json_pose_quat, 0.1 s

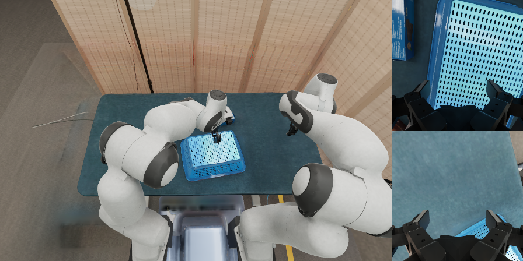R 436 -427 271, 0 0 -100, -93 37 0, 85. L 451 -51 158, -1 0 -100, -92 -39 0, 85. Camera -102 34 1125, 52 0 -86, 1 -100 0
{"right": {"position": [0.436, -0.427, 0.271], "rotation": [0.002, -0.560, 0.828, 0.001], "gripper": 0.085}, "left": {"position": [0.451, -0.051, 0.158], "rotation": [0.000, -0.833, 0.553, 0.004], "gripper": 0.085}}

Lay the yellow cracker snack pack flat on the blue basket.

{"right": {"position": [0.436, -0.427, 0.272]}, "left": {"position": [0.438, 0.001, 0.159], "rotation": [0.002, -0.892, 0.452, 0.001]}}
